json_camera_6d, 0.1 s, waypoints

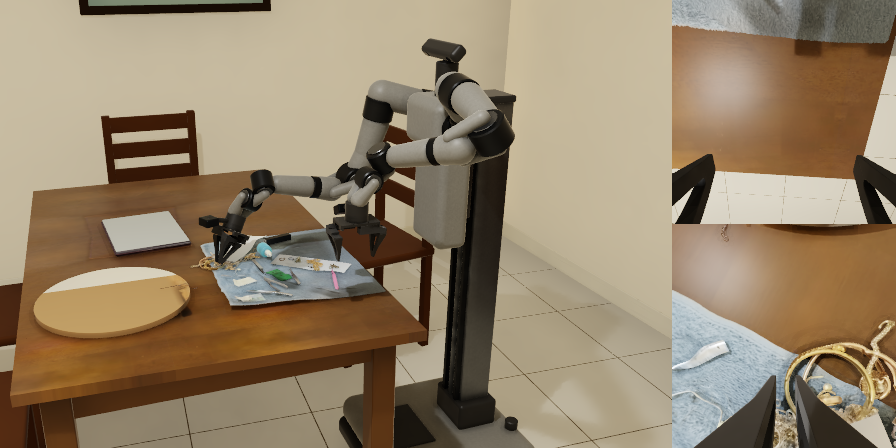R -329 100 2031, -35 94 -4, -71 -24 66, 12. L 48 74 1763, -2 94 34, 94 -10 33, 89. Camera 819, 0 -94 -34
{"right": {"position": [-0.329, 0.100, 2.031], "rotation": [-0.605, -0.257, -0.753, -0.714, -0.243, 0.657], "gripper": 0.012}, "left": {"position": [0.048, 0.074, 1.763], "rotation": [-0.348, -0.322, 0.881, 0.937, -0.099, 0.334], "gripper": 0.089}}

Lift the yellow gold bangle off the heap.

{"right": {"position": [-0.330, 0.107, 2.034], "rotation": [-0.602, -0.259, -0.756, -0.715, -0.246, 0.654], "gripper": 0.012}, "left": {"position": [0.048, 0.074, 1.763], "rotation": [-0.348, -0.322, 0.881, 0.937, -0.099, 0.334], "gripper": 0.089}}
